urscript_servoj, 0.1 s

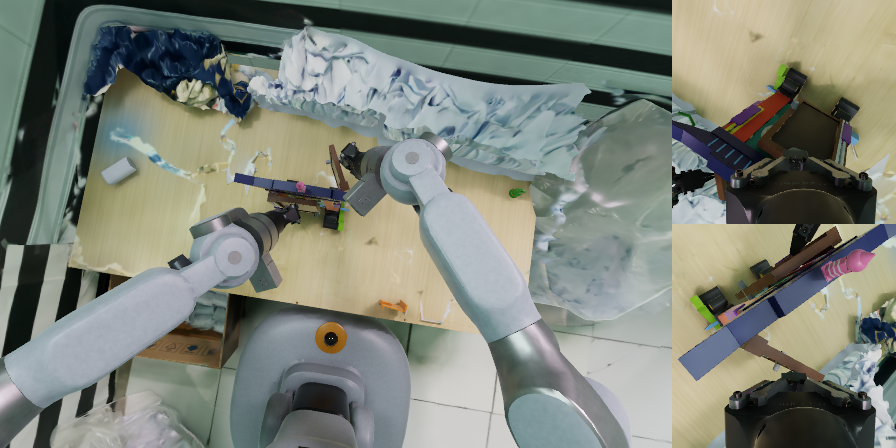R joints -132 -80 77 61 35 21 -44, 662 38 224, 23 38 -90, 51 74 44, 0. L joints 109 58 -65 -104 -14 -6 37, 545 124 223, 38 -18 -91, -39 86 -33, 0. Camera 473 15 987, 6 2 -100, 15 -99 -1
servoj([-2.3037, -1.3995, 1.3418, 1.0677, 0.6140, 0.3628, -0.7623]) # right
rq_move(255) # right
servoj([1.9090, 1.0087, -1.1423, -1.8201, -0.2408, -0.1118, 0.6459]) # left
rq_move(255) # left

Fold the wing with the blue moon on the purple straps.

servoj([-2.3070, -1.4271, 1.3672, 1.0809, 0.6210, 0.3222, -0.7640]) # right
